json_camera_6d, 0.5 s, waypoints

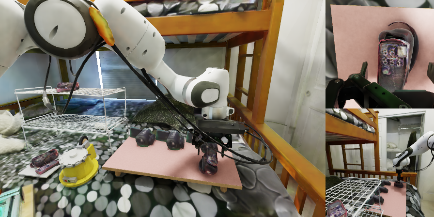R 194 191 657, 1 96 29, -98 -5 20, 88. Camera 509, -2 -95 -30
{"arm": {"position": [0.194, 0.191, 0.657], "rotation": [-0.204, 0.287, -0.936, -0.979, -0.047, 0.199], "gripper": 0.088}}

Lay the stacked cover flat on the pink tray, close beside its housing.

{"arm": {"position": [0.199, 0.199, 0.650], "rotation": [-0.222, 0.285, -0.932, -0.954, -0.260, 0.147], "gripper": 0.088}}
